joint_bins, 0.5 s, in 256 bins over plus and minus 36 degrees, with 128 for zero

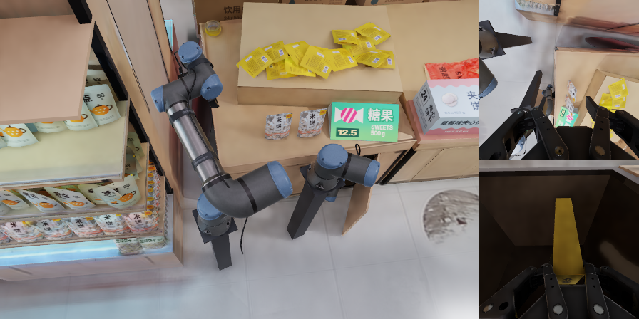R joints -133 -238 -34 36 107 156, 284 -616 187, 59 -15 -79, 24 97 0, 42. L joints -85 -69 -100 -100 77 -74, 352 112 1309, 4 -23 -97, 98 -19 9, 70. Camera -491 361 2463, 42 -18 -89, -39 -92 0

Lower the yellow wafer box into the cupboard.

128 124 136 124 128 128 9 128 128 128 128 128 128 203
